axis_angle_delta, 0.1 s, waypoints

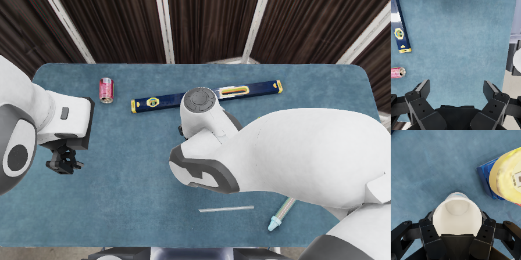R 415 -15 59, 0 0 -100, -58 -81 0, 61. L 333 254 308, 2 -1 -100, -100 -2 -2, 85. Camera 172 -12 846, 36 1 -93, 2 -100 0

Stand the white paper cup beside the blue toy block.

right position: -0.1 0.0 0.0; rotation: -0.04 -0.22 0.97 0.8; gripper: 8.5
